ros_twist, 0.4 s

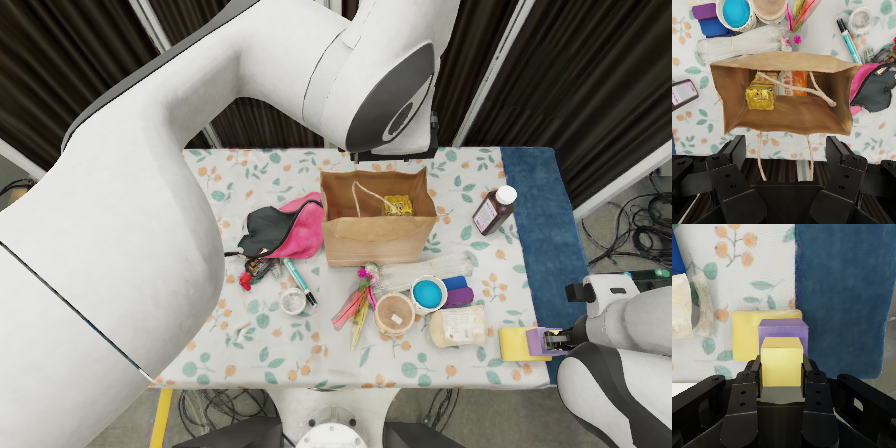R 286 -438 120, 0 0 -100, 4 -100 0, 29. L 537 -81 366, 8 0 -100, -7 100 0, 70. Camera 206 -37 874, 38 4 -92, 4 -100 -3

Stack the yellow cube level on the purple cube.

right_twist: {linear: {x: 0.000, y: 0.000, z: -0.003}, angular: {x: -0.01, y: 0.01, z: 0.00}}
right_gripper: {position: 0.010}
left_twist: {linear: {x: 0.000, y: 0.000, z: 0.000}, angular: {x: 0.00, y: 0.00, z: 0.00}}
left_gripper: {position: 0.070}
